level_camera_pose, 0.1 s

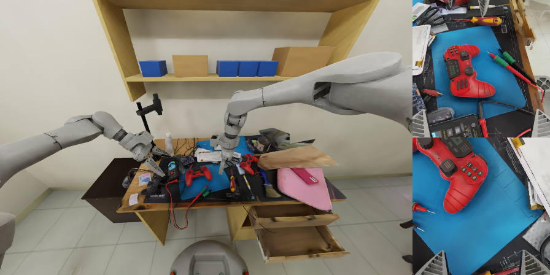R 102 542 460, -5 100 6, 40 -4 92, 84. L -216 483 423, 64 77 1, 1 0 -100, 119. Base. Camera 647, 0 58 81, 100 0 0
R526636365495600506540496592084 L446621356564577501501500400119 B500500500

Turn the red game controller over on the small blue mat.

R517637366496600503523497597086
